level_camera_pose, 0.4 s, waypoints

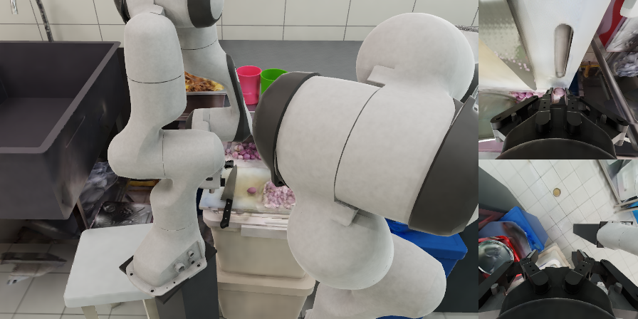R 403 537 652, 0 100 -3, -60 -2 -80, 85. L -81 790 1011, 3 69 72, -100 0 4, 25. Camera 829, 0 60 80, 100 0 0
R601634413500600497440498420085 L480698503503569572400500504025

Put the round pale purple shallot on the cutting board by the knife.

L480697504503570572400500504000
